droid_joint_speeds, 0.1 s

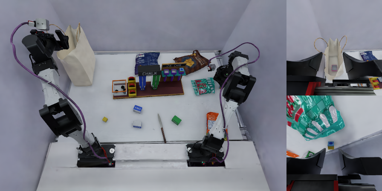R joints -24 139 122 -70 -6 -84, 434 -506 42, 8 10 -99, 87 -49 2, 46. L joints 28 93 89 4 30 0, 488 466 404, 100 -4 0, -4 -100 0, 74. Camera -171 40 954, 49 0 -87, -1 -100 0

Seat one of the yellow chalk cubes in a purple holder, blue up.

[0.01, 0.01, -0.09, 0.09, 0.01, 0.02, 0.42, 0.00, 0.00, 0.00, 0.00, 0.00, 0.00, 0.08]
